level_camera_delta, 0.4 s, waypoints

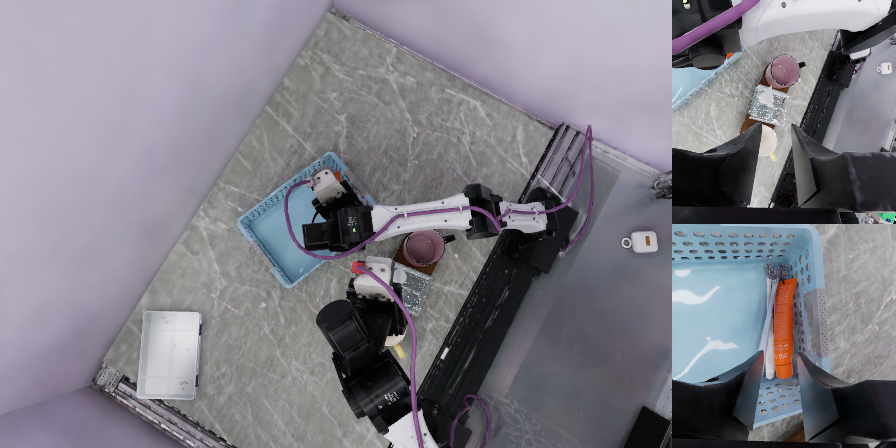R 28 1132 242, -15 73 67, 83 -28 49, 38. L 102 880 24, 31 62 72, 94 -33 -11, 34. Camera 1233, 1 99 17, 100 -1 0

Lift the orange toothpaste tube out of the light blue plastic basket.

R516572518471507488500 L500499499500500500499
